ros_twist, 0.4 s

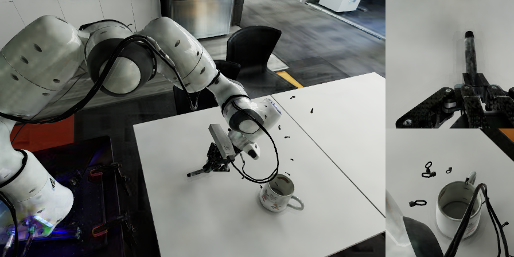R 533 -2 35, -60 7 -80, 4 100 6, 15. Camera 307 -442 763, 24 65 -72, 94 -34 1

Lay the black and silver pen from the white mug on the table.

twist: {linear: {x: 0.000, y: 0.001, z: -0.020}, angular: {x: 0.00, y: 0.00, z: 0.00}}
gripper: {position: 0.000}
